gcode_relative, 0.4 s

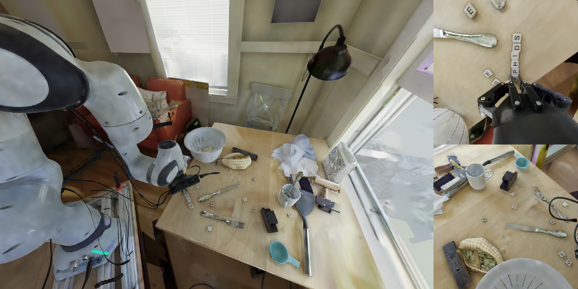R 350 75 14, 0 0 -100, -100 -1 0, 17. Camera 330 -358 709, 35 64 -68, 87 -49 -2

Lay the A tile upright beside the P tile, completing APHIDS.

G91 G1 X0.3 Y0.6 Z-0.6 A0.0 B0.0 C0.0 S42.7
